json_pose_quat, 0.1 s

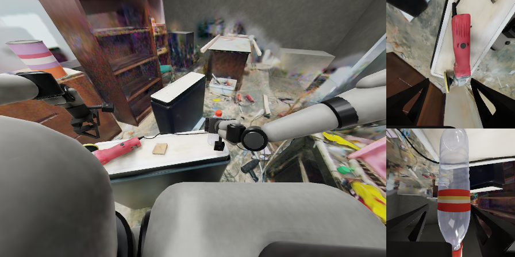R 461 -68 835, 83 -8 -55, 9 100 -1, 89. L 401 493 843, 0 0 -100, -86 -51 0, 87. Base. Camera 63 61 1202, 70 -1 -71, 0 -100 1
{"right": {"position": [0.461, -0.068, 0.835], "rotation": [0.473, 0.039, 0.880, -0.025], "gripper": 0.089}, "left": {"position": [0.401, 0.493, 0.843], "rotation": [0.001, 0.867, -0.497, -0.001], "gripper": 0.087}, "base": [0.000, 0.000, 0.000]}

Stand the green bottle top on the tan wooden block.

{"right": {"position": [0.457, -0.067, 0.835], "rotation": [0.474, 0.041, 0.879, -0.023], "gripper": 0.090}, "left": {"rotation": [0.002, 0.867, -0.498, -0.001], "gripper": 0.088}}
